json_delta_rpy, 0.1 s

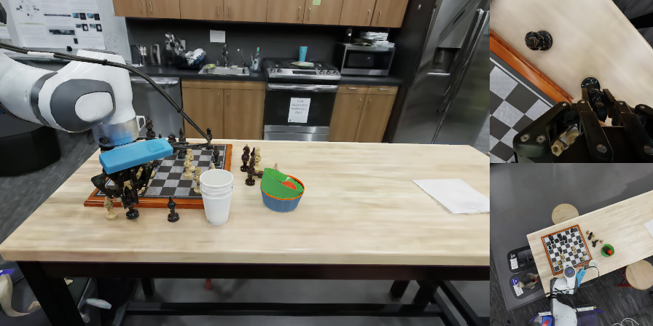R 392 -86 53, -2 0 -100, -81 59 2, 25. Camera -68 -456 467, 85 16 -49, 21 -98 3

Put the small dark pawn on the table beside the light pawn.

{"arm": {"position": {"x": 0.0, "y": -0.1, "z": -0.4}, "grip": 0.00}}
